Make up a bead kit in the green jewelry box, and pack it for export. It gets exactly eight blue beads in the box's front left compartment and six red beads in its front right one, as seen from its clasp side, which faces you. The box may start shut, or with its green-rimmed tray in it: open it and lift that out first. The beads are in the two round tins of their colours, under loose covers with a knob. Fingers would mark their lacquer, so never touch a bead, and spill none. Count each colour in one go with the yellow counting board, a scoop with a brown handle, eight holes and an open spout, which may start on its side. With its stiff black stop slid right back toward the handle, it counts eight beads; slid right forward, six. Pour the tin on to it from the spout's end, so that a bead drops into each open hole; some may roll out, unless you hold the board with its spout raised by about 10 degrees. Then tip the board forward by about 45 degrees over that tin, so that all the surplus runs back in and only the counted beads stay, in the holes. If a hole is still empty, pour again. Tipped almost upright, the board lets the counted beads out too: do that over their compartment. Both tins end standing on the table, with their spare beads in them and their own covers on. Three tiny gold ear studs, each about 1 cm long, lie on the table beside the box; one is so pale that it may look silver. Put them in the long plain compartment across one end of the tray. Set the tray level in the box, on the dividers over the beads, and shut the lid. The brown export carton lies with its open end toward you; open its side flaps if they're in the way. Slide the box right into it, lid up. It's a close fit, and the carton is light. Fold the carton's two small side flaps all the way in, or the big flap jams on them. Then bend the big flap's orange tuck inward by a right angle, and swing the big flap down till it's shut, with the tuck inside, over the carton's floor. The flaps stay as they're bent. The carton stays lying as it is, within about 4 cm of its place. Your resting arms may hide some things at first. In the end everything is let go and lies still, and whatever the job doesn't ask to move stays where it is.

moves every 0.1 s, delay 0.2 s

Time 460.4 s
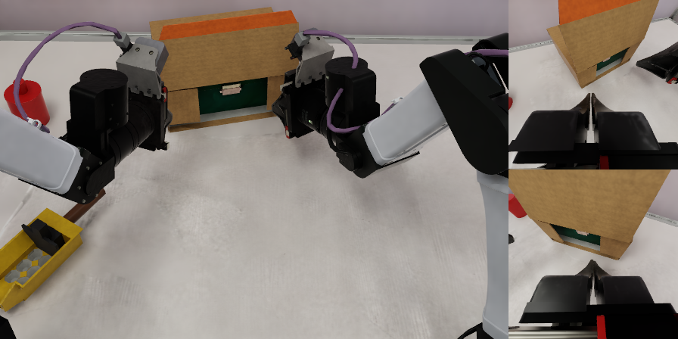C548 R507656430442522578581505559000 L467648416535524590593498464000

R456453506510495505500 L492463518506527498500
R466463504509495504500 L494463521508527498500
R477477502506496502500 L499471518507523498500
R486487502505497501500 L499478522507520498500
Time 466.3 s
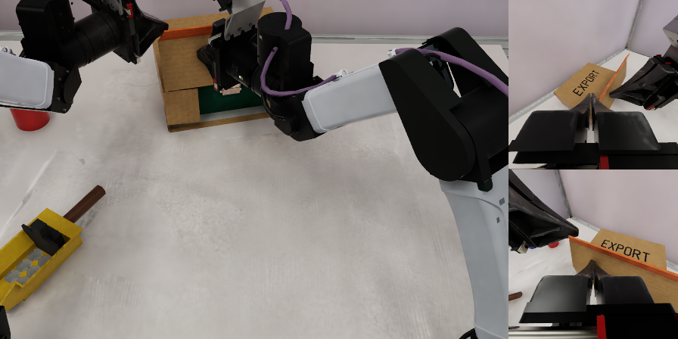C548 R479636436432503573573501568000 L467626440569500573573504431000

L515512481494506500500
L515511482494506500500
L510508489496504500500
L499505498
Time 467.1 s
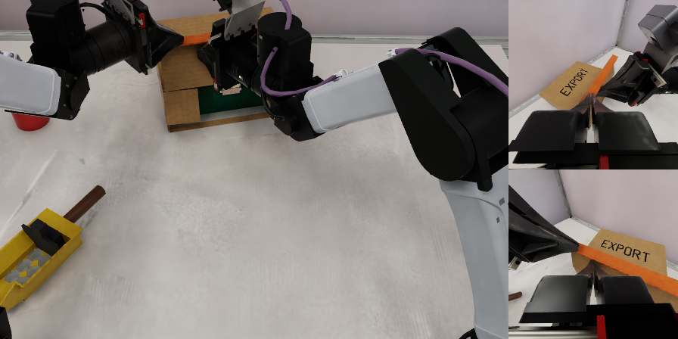C548 R479636436432503573573501568000 L473627434574502567567501426000

L494505503
L494504503
L495504503
L495504503
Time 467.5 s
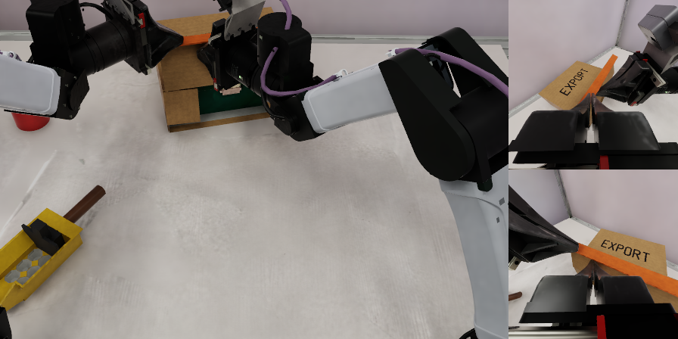C548 R479636436432503573573501568000 L473627434574502567567501426000

L496504503
L496504503
R502494496502502502500 L497503502497499501500
R504488492504504504500 L497502501495499501500
R508488481504504504500 L497494501496499501500
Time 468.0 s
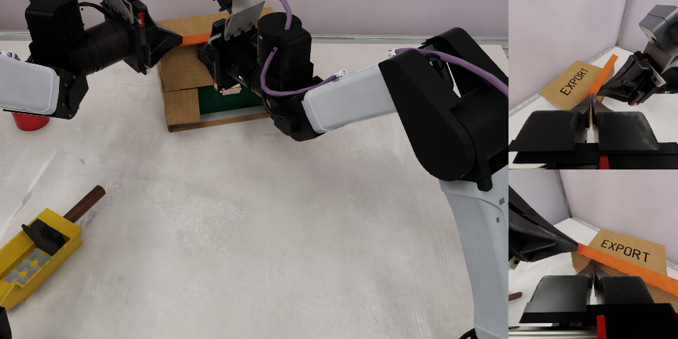C548 R479636436432503573573501568000 L472627434574503567567501426000

R511489469503503504500 L499486501497499501500
R514494462499500501514 L500484501
R515487460498498500507 L502482501
R513478468499498501506 L503481502504501500500
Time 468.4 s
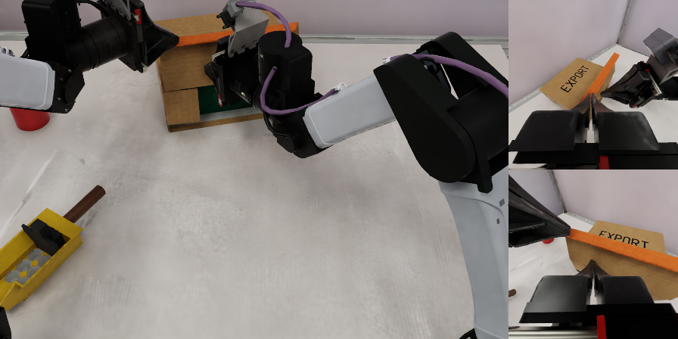C548 R483645431437509577578501563000 L471627434573508568568497427000

R521478469497496499510 L504480503506501499500
R527485468494494497515 L504479503509501499500
R528492469492493496511 L504478504509501499500
R533491473492494495521 L504482505508503500500
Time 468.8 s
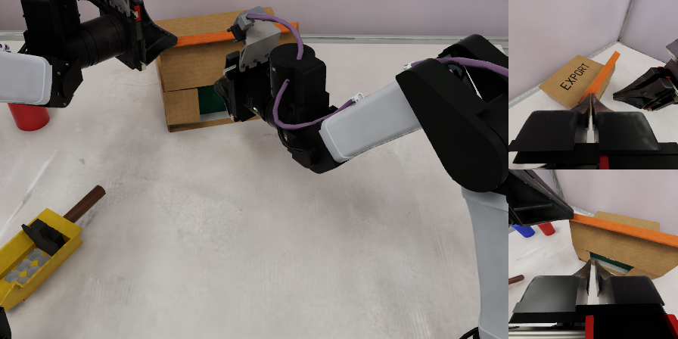C548 R489643423438513577578501563018 L471627434572510568569495428000

R538491478492496495520 L503487506506505501500
R544494477491497493515 L502491508505507502500
R531495479494496495500 L503491508505506502500
R531495479494496495521 L502491513505506502500
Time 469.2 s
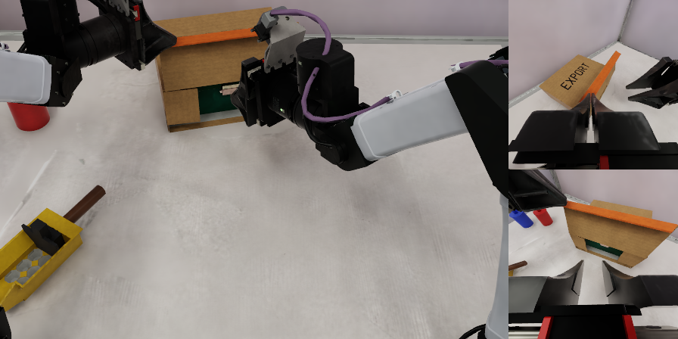C548 R501642419440523577579502561039 L470627434573511568569495427000

R532497477493496495521 L502492518505506502500
R540499475491496494515 L499493524505506503500
R546494475491498495521 L498491527506506502500
R546492475491498496521 L498490527506506502500
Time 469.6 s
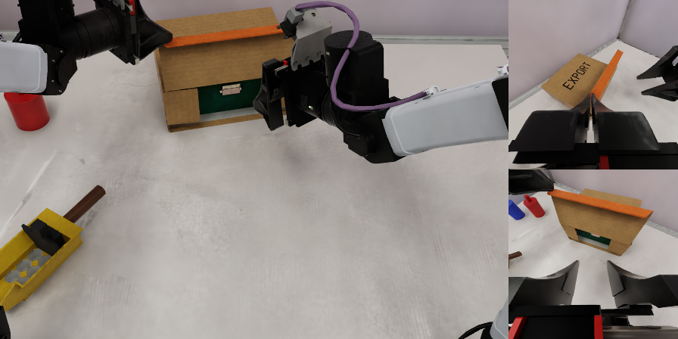C548 R509642417443530577580501560059 L468627437574513566567495426000

R543496473490497496515 L499487526507506502500
R542497473490497496500 L504485521511505500500
R541497474490497496500 L508478516517503499500
R539496474490496496500 L512472513522503497500
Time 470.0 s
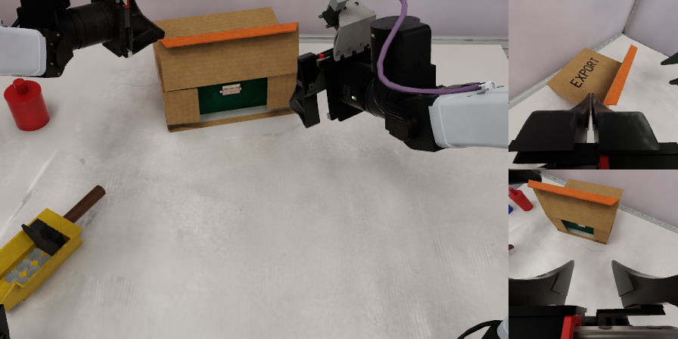C548 R525638414449537578584501555079 L464632445573519565568492427000

R539494475491497497500 L512475511522503497500
R538491477492497497500 L512484509520503497500
R531488480495497498500 L512489507517503498500
R524483485498497500500 L512493506515503498500
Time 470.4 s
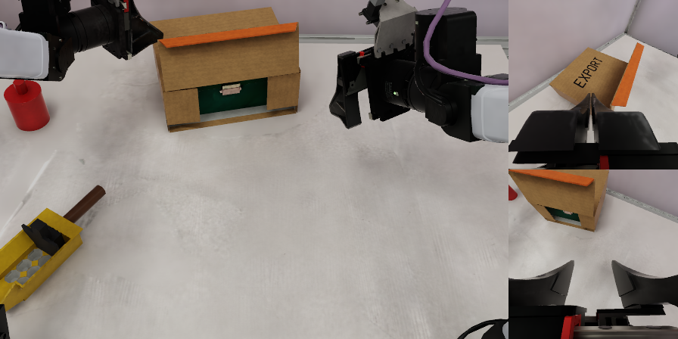C548 R542638411456547576587501550079 L463635447573516567568494427000

R516480490500497501500 L512494506515503498500
R507479496503498503500 L512490506515503498500
R501478501505499504500 L512487506515504498500
R495479500506498505500 L513479506513504498500
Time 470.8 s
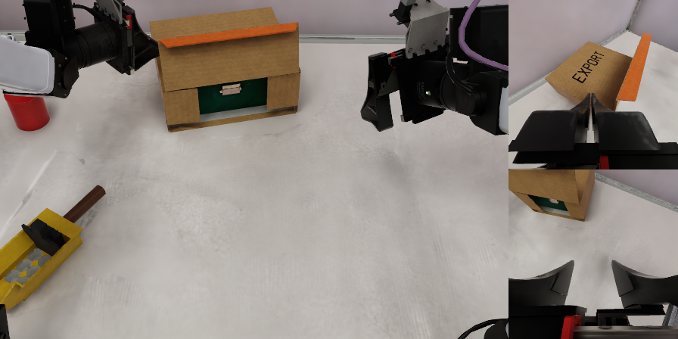C548 R551638409461552576589500546079 L463643447572517567568494427000

R495480500505498504500 L513474505513504498500
R495480500506498504500 L513469503513503498500
R495480500506498504500 L513466501514502498500
R495479499506497504500 L515464495514501498500
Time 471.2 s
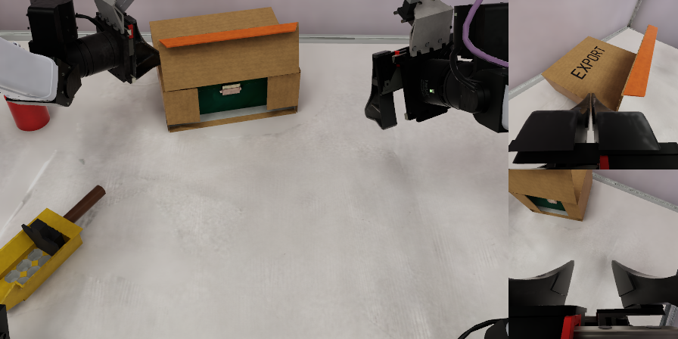C548 R551638409461552576589500546079 L463645447572517567568493427000

R494479499506497504500 L516459490515501498500
R495481499505498504500 L516453487515501498500
R495485500504498504500 L518451484514502498500
R496492500502498503500 L517454484513502499500
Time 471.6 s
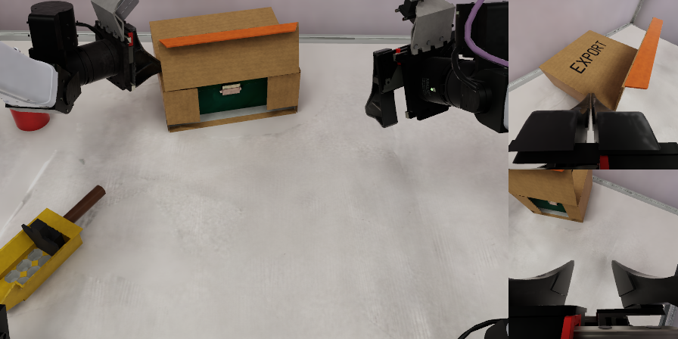C548 R551636409460550577589499546079 L462648444570520568571492430000

R497498500 L516459484511501500500
L516462484510498502500
L517462485510496504500
L518462485510495504500
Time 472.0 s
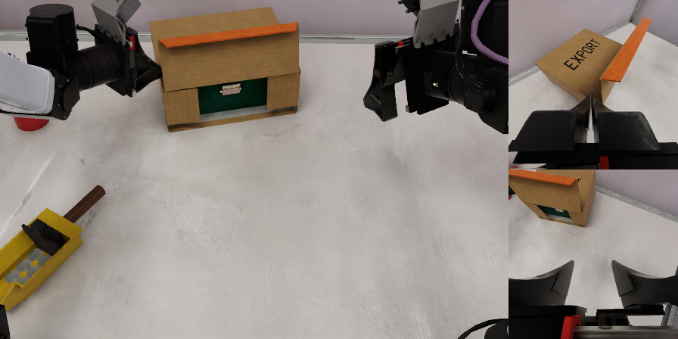C548 R549633409457546578588501548079 L463646437568524569573491432000

L518462486511495503500
L521465485510496501500
L524469485509497500500
L523470488509495499500
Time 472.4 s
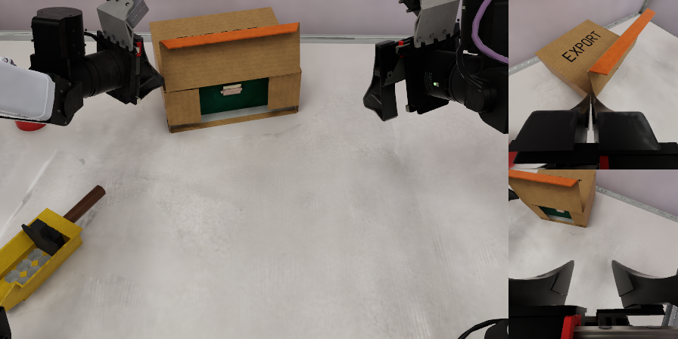C548 R550632409457546578588501548079 L464646431561530573578493438000

R501502500 L520470492510493498500
R501502500 L520467497512492496500
R501502500 L522464502515492495500
R500502500 L523467504514492494500
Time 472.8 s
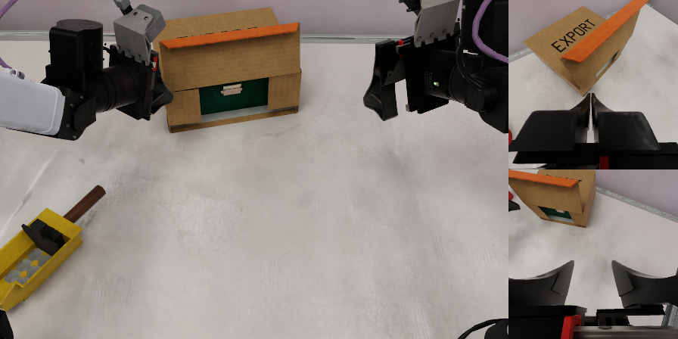C548 R550632409457546578588501548079 L469649423554537575582495443000

L523470505514492494500
L524469507514491494500
L525469509515490493500
L522465512515493493500
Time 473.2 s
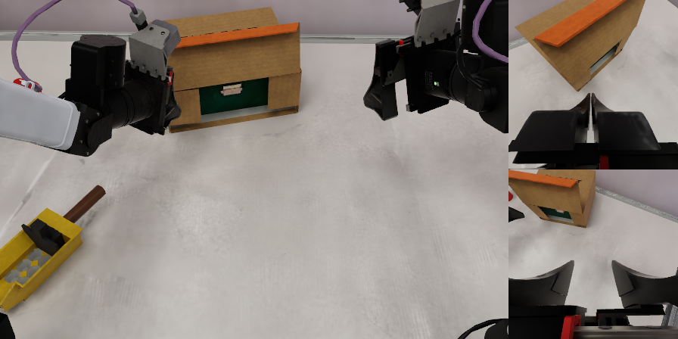C548 R550632409457546578588501548079 L471653420548541578586497449000

L522466513515494492500
L521469514513495492500
L524470514513496492500
L525470514513497492500
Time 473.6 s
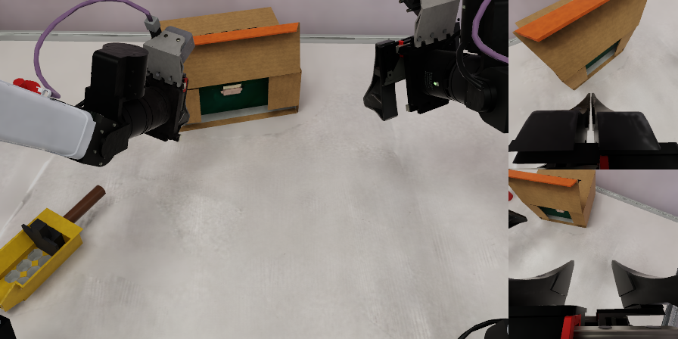C548 R550632409457546578588501548079 L474654419540541582590500456000

L526468512513500492500
L525465512514503492500
L526465512514505492500
L526465511513506492500
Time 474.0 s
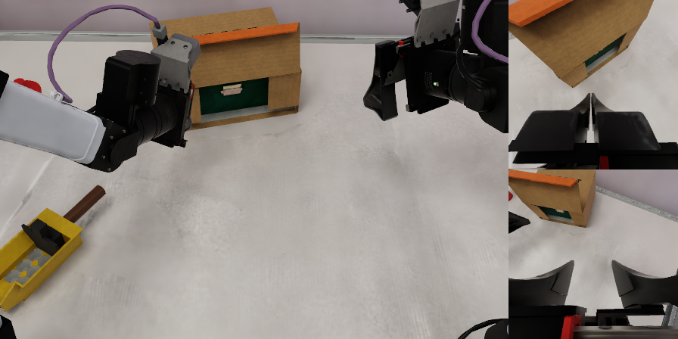C548 R550633409457546578588501548079 L475657418536544583591501460000

L526465512513505492500
L525464512514505492500
L524464513514505492500
L524464513514505492500
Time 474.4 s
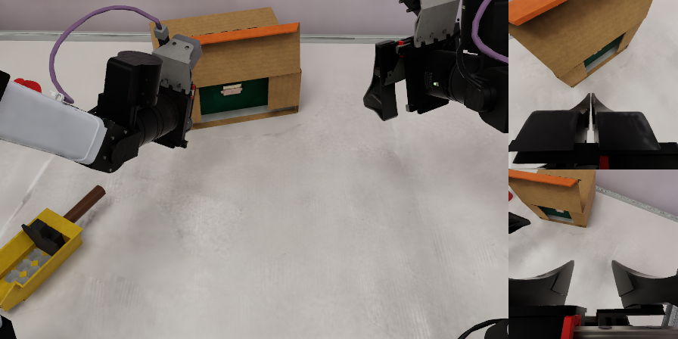C548 R550633409457546578588501548079 L476657418536544582591501459000

L524464513513505492500
L522464513513504492500
L518465514513503492500
L512470513512502493500
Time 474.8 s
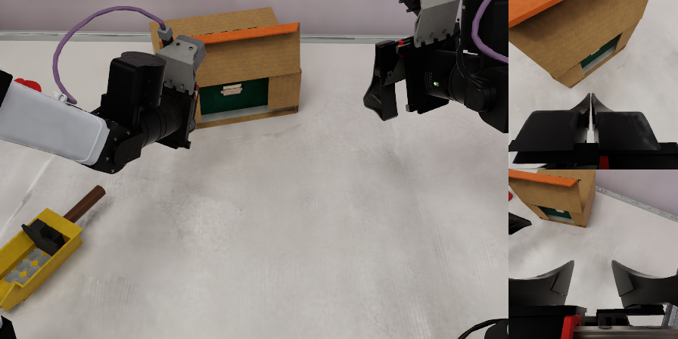C548 R550633409457546578588501548079 L478656418538543582591501458000

L507478509509501495500
L504485506506500496500
L502490504504500498500
L501494503
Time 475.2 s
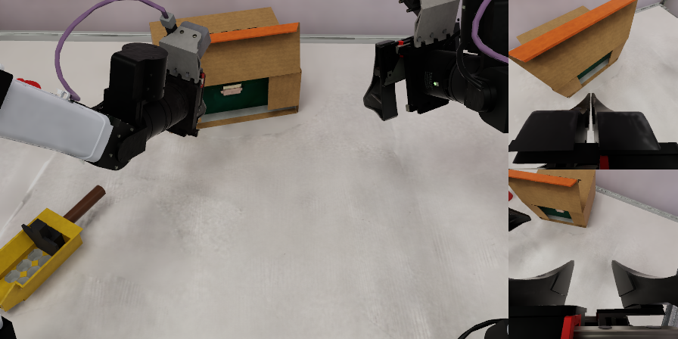C548 R550633409457546578588501548079 L481650421542533585590500456000

L500498501
hold
L499502499
L499503499
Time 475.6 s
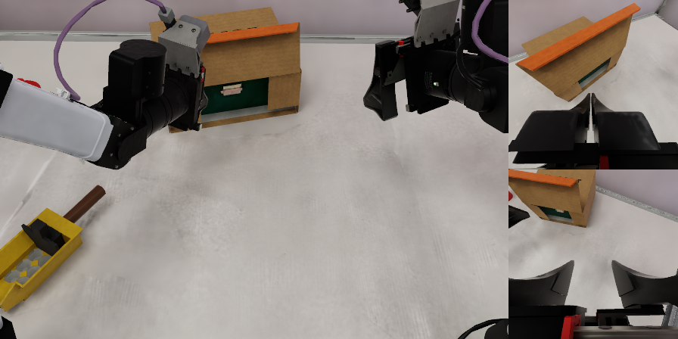C548 R550633409457546578588501548079 L482648422542530585590500456000

L499503499
L499503499
L499503499
L499503499
L499503499
L499503499
L495496489503507499500
L490490479506514498500
L481487469508520497500
L472480465510521496500
L475473470512520495500
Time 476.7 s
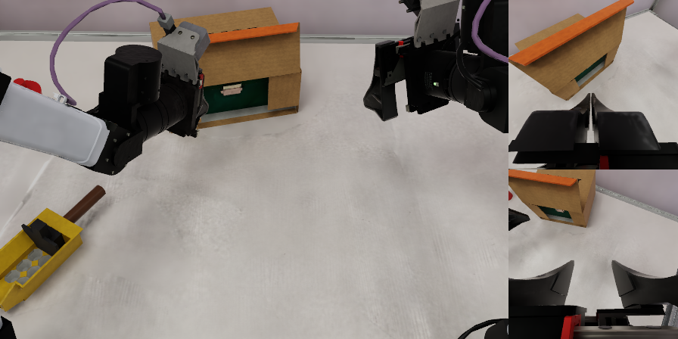C548 R550633409457546578588501548079 L480650417550531581585499448000

L477477474512522495500
L477485477510525496500
L473489488509525497500
L473489496508525497500
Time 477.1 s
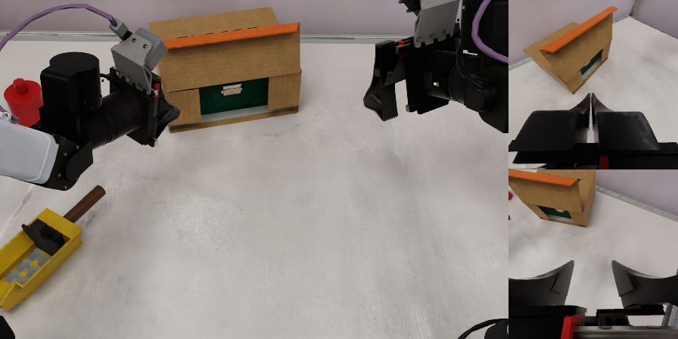C548 R550633409457546578588501548079 L470644411563521574576500435000

L479492508506526496500
L484497520502526495500
L491499516501521496500
L495500517498517495500
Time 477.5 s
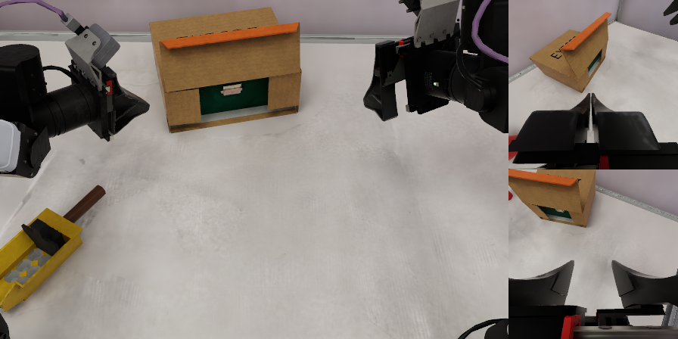C548 R550633409457546578588501548079 L460643414575516565565501424000

L498501518496515495500
L497500526495513495500
L495502533494511495500
L497504532493509495500
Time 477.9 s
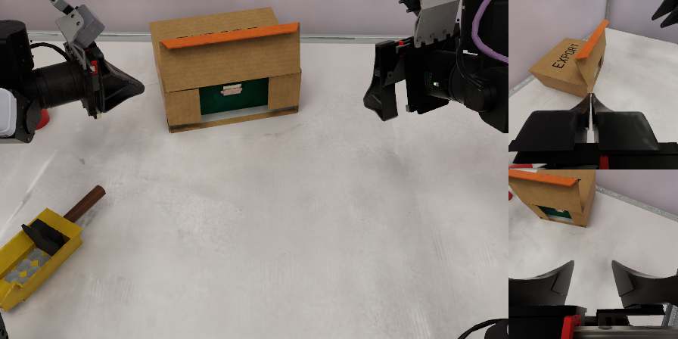C548 R550633409457546578588501548079 L457641426585511552552501415000

L501503527493508495500
L504503528493503496500
L507503530493499497500
L506503523494498498500
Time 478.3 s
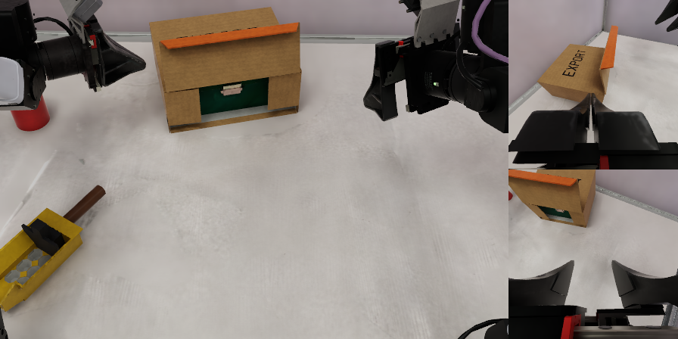C548 R550633409457546578588501548079 L457641437588509547547500412000

L512502520496496498500
L519502515497496499500
L525502514496496499500
L526502513497497499500
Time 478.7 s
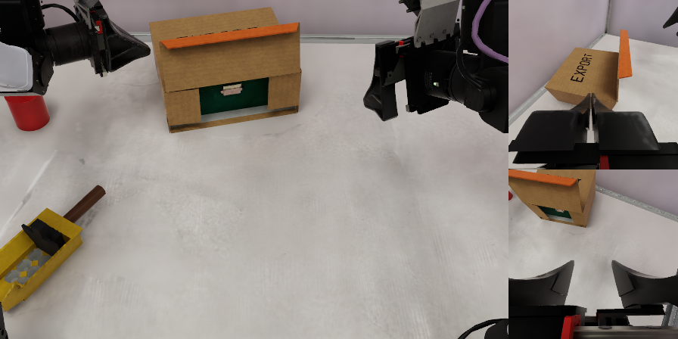C548 R550633409457546578588501548079 L458640445588508547547500412000

L519503510496497499500
L513505508495497499500
L509505508496497499500
L509504507496497499500
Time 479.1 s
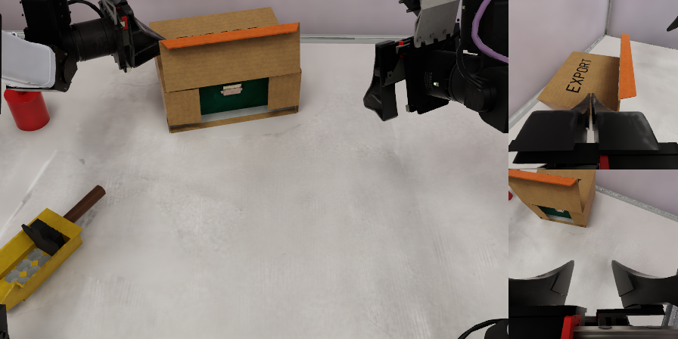C548 R550633409457546578588501548079 L467640448588508547547500412000

L510504506496498499500
L510504504496498499500
L509500502498501499500
L507498500500502500500
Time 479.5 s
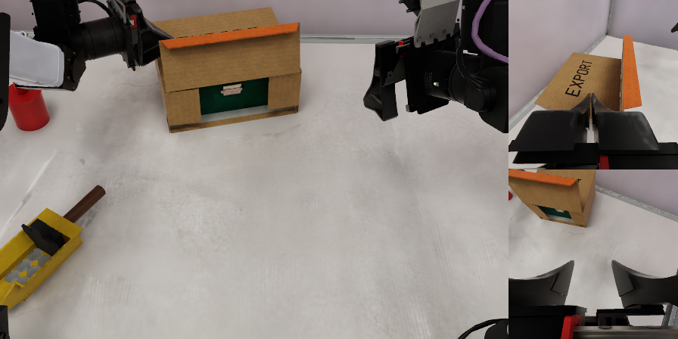C548 R550633409457546578588501548079 L470640449587508548548500412000

L504498500
L503500499
L503502498
L503502498
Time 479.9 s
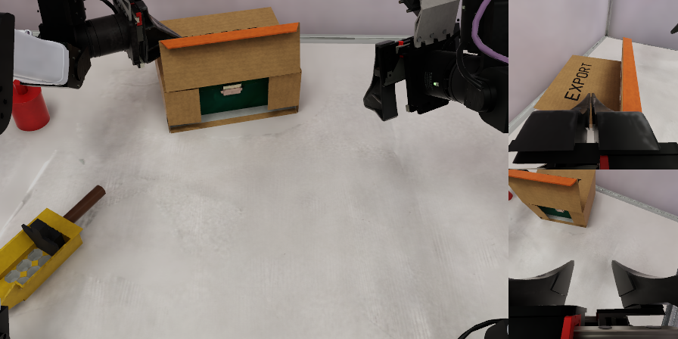C548 R550633409457546578588501548079 L471639450588507548548501412000

L502502498
L501502498
L500502499
L500502499
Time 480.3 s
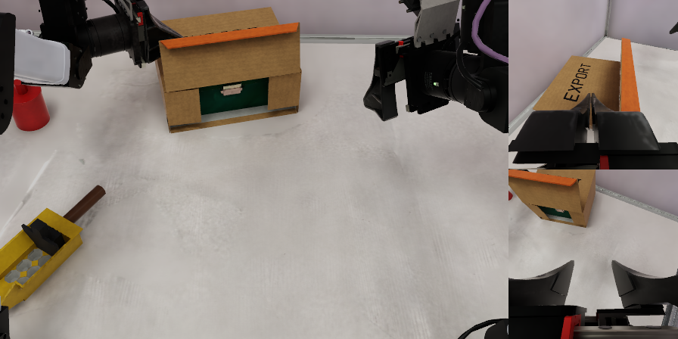C548 R550633409457546578588501548079 L472639450588507547547501412000

hold
hold
hold
hold
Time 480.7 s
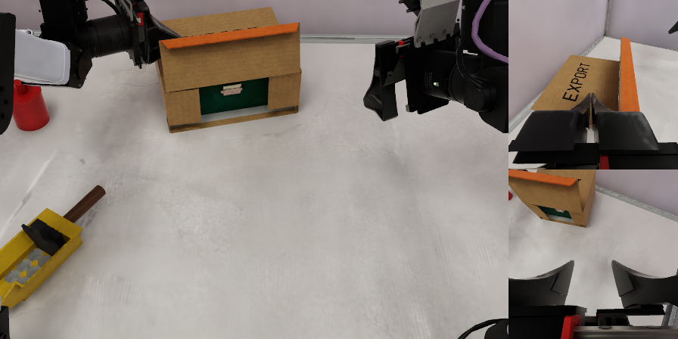C548 R550633409457546578588501548079 L472640449588508546547500411000

L499501499500498500500
L499501498500497501500
L500501493499496502500
L500500488499495503500
L501498482498495503500
L500489480500495503500
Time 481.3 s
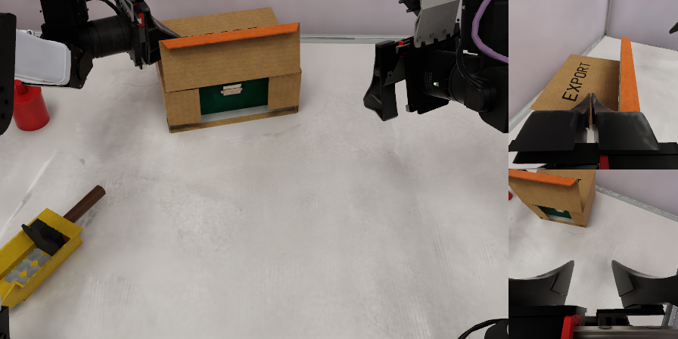C548 R550633409457546578588501548079 L473642449588509547547499412000

L500479481502495503500
L500478481503495503500
L501481481501493504500
L501486481500492504500
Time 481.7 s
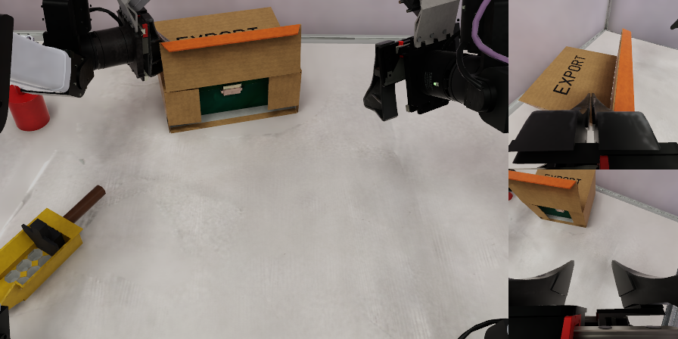C548 R550633409457546578588501548079 L473642443586513550550497414000

L501488481498489505500
L501487482498486505500
L502485481498485503500
L504483481500485501500
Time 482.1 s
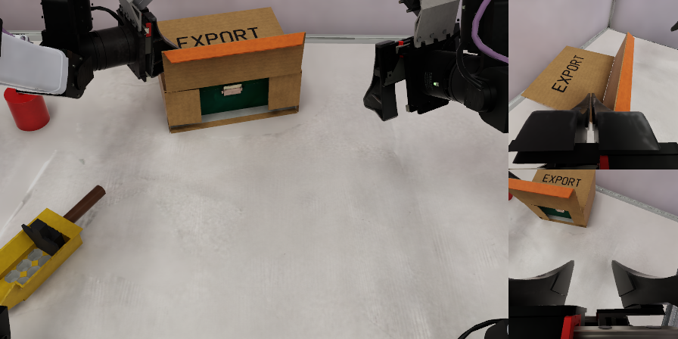C548 R550633409457546578588501548079 L474640439581518556557498418000

L504484483501485499500
L503486484502484498500
L502489485502484498500
L501490485502484499500
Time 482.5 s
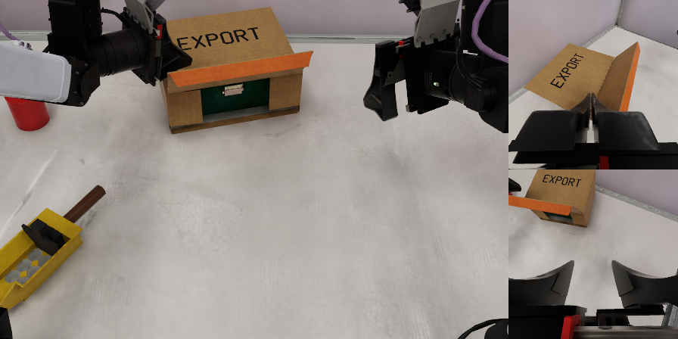C548 R550633409457546578588501548079 L476638433574521564566499425000

L500491487502485499500
L499493488502485498500
L497497489501484498500
L496501490501484499500
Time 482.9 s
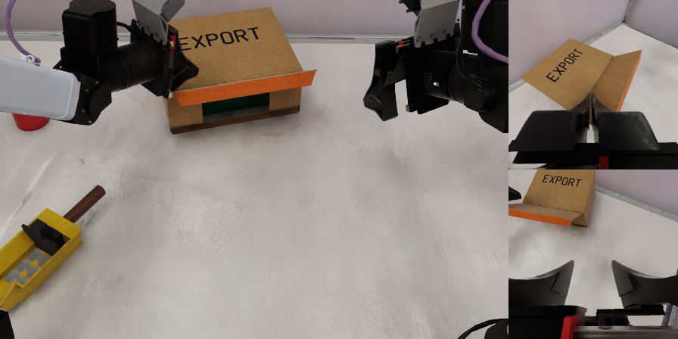C548 R550633409457546578588501548079 L479638429567523570572499431000

L496504490500484499500
L495504491500484499500
L495506492499483499500
L494505494499482499500
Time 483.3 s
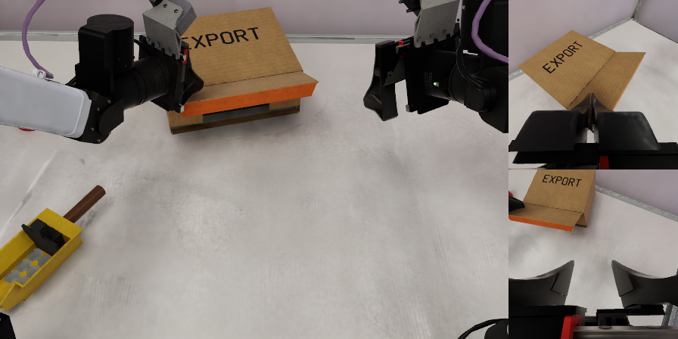C548 R550633409457546578588501548079 L481643425558527577580499440000

L494502496500484498500
L494502496500486498500
L495503496500487498500
L496504496500488498500
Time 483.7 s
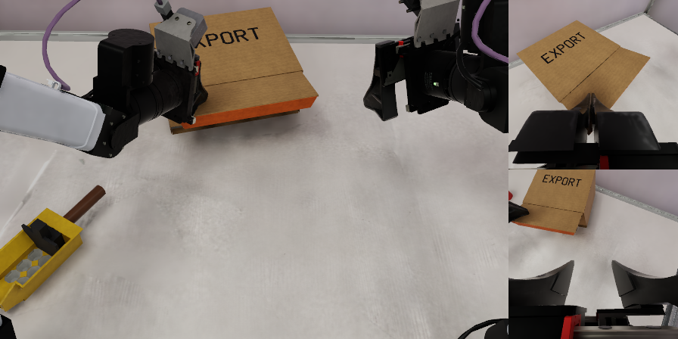C548 R550633409457546578588501548079 L482646423549530582586499449000

L496505496499489498500
L497505495499493499500
L498506495500496500500
L499506494500499501500
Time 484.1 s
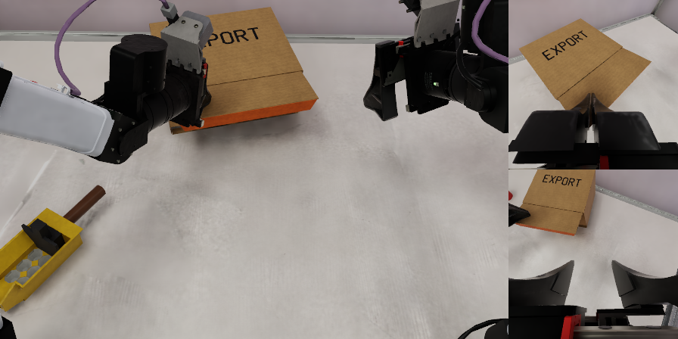C548 R550633409457546578588501548079 L483647422544530584589499454000

L498506495
L497506495
L496506496
L495506496
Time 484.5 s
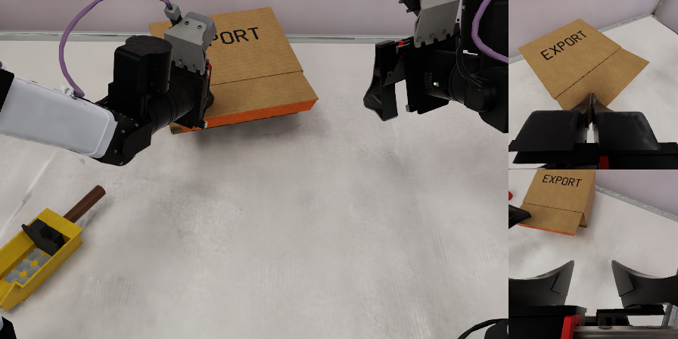C548 R550633409457546578588501548079 L484647422544530585589499454000

L495506496
L495506496
L496505497
L497502499
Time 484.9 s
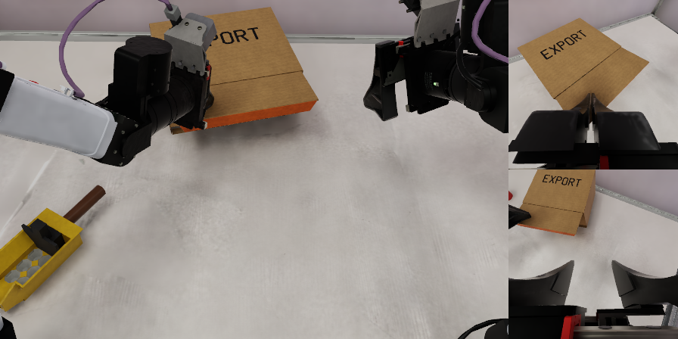C548 R550633409457546578588501548079 L484648421544531584589499454000

L498498501
L498497501
L499497501
L499497501
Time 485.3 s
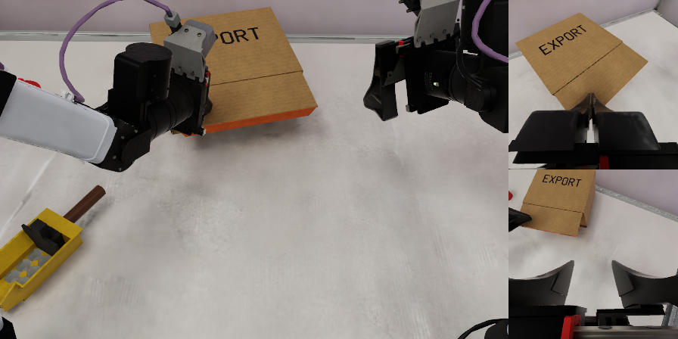C548 R550633409457546578588501548079 L484649420543532584589500455000

L499497501
L500496501
L500497501
L500497501
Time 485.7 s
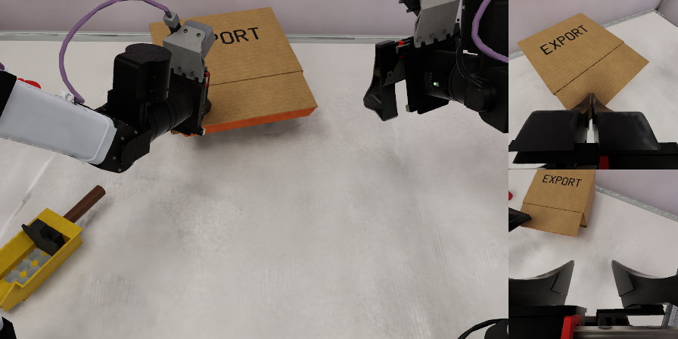C548 R550633409457546578588501548079 L483649420542532585589500455000

L500497501
L500494505502495497500
L501492509504490495500
L502496511504486494500
L506502511503485494500
L506512511501486495500
L505515511500486496500
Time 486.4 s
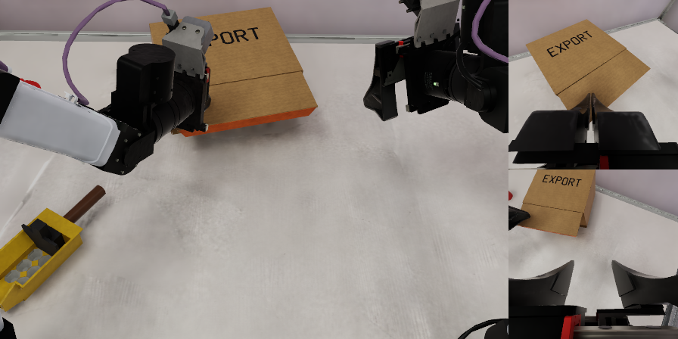C548 R550633409457546578588501548079 L484648422536527589593499463000

L504512512502487496500
L505511512503488496500
L505511512504489496500
L505512513504489496500
